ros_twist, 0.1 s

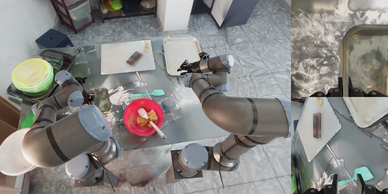R 521 -307 212, 39 59 -71, -39 -59 -70, 34. L 398 288 100, 3 -17 -99, 21 -96 17, 10. Camera -167 -36 1096, 51 -3 -86, -8 -100 -1

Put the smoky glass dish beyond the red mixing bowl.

right_twist: {linear: {x: 0.000, y: 0.000, z: 0.000}, angular: {x: 0.00, y: -0.02, z: 0.02}}
right_gripper: {position: 0.034}
left_twist: {linear: {x: 0.000, y: 0.000, z: 0.000}, angular: {x: 0.00, y: 0.00, z: 0.00}}
left_gripper: {position: 0.000}
